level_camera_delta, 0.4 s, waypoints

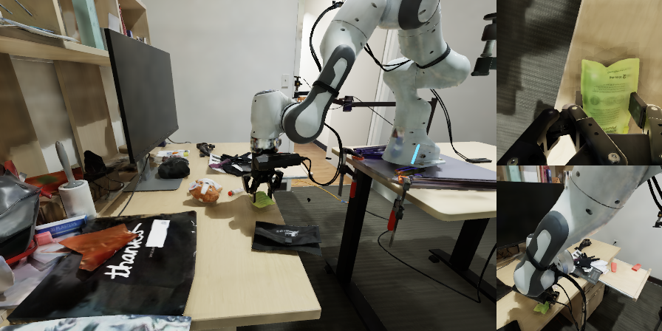R 46 375 693, -2 100 -1, -93 -2 -36, 54. Camera 397, 0 35 94, 100 0 0

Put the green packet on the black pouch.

R509462501501500498460
